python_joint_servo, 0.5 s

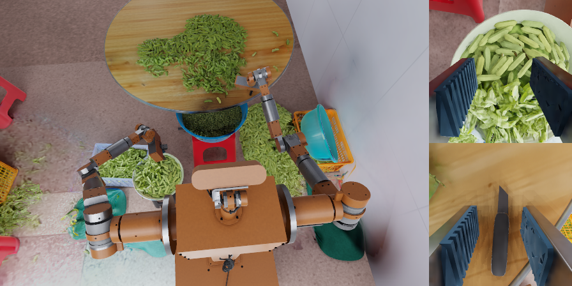R joints 156 -98 -98 -51 -12 90 30, 722 -226 22, 49 -19 -85, -37 -93 0, 32. L joints -128 -65 159 -73 -59 68 39, 501 297 -236, -7 -20 -98, -99 -14 10, 40. Camera -146 36 1105, 46 -3 -89, -9 -100 -2
right.servo_j([2.724, -1.704, -1.717, -0.899, -0.204, 1.579, 0.522])
right.gripper.move(0.032)
left.servo_j([-2.243, -1.127, 2.773, -1.282, -1.028, 1.187, 0.688])
left.gripper.move(0.040)

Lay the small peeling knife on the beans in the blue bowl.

right.servo_j([2.711, -1.715, -1.691, -0.897, -0.229, 1.562, 0.511])
right.gripper.move(0.000)
left.servo_j([-2.248, -1.135, 2.769, -1.269, -1.034, 1.189, 0.693])
left.gripper.move(0.041)
